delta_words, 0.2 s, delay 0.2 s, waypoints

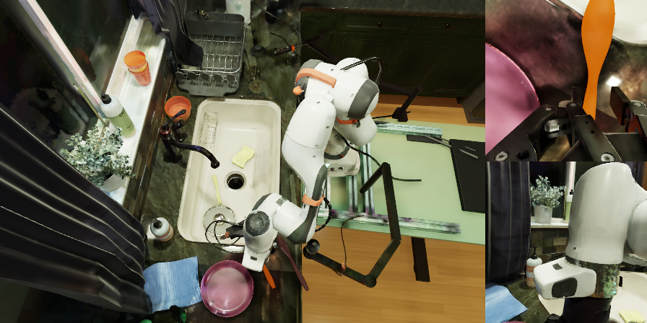R 52 1179 198, 6 99 -12, 89 0 45, 35. Camera 1221, -1 89 45, 100 1 0

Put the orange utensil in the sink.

R right 2 down 20 cw 1 close 1
